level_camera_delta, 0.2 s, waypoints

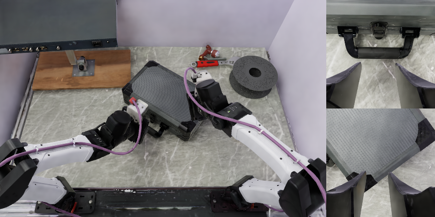R 138 791 472, -22 69 69, 95 -1 31, 34. L -66 868 440, 50 52 69, 81 -2 -58, 54. Camera 958, 2 86 51, 100 -2 0

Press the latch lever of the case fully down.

R501502498499500500501 L500500501501500500501
